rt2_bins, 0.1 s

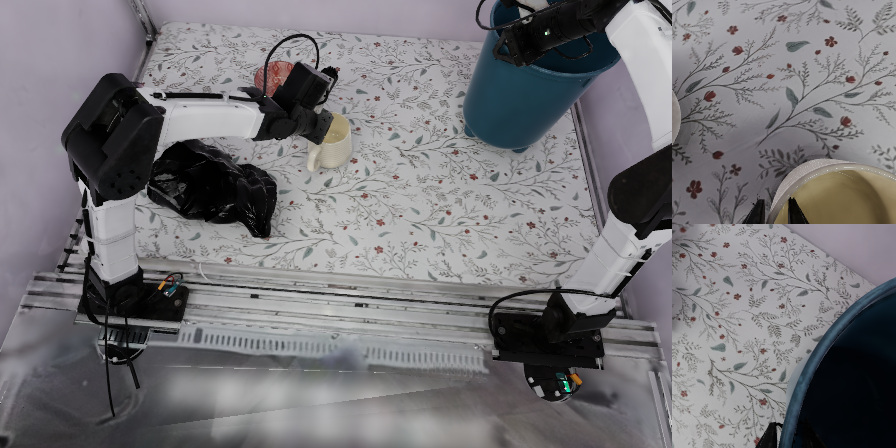R 456 -259 263, 49 32 -81, 62 -78 7, 17. L 421 80 78, 65 -23 -72, -43 -90 -10, 14. Camera -155 4 768, 42 2 -91, 8 -100 2

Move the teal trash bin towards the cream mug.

0 128 128 128 128 129 127 255 128 128 128 129 128 128 255
